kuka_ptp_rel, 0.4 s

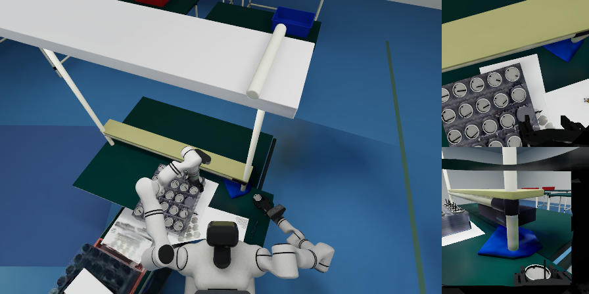R joints 3 84 -144 -67 -149 33 195, 392 -229 22, 79 49 -36, 53 -85 0, 47. L joints -85 -73 122 65 88 106 -195, 371 139 234, 0 0 -100, -58 -82 0, 61. Camera -123 14 1387, 55 0 -84, 1 -100 1

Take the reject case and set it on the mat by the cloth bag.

R: PTP_REL {A1 -0.17, A2 0.06, A3 0.30, A4 -0.54, A5 -0.02, A6 -0.68, A7 -0.38}
R: GRIP(62.0)
L: PTP_REL {A1 0.00, A2 0.09, A3 0.11, A4 0.00, A5 -0.11, A6 -0.09, A7 0.00}
L: GRIP(61.7)
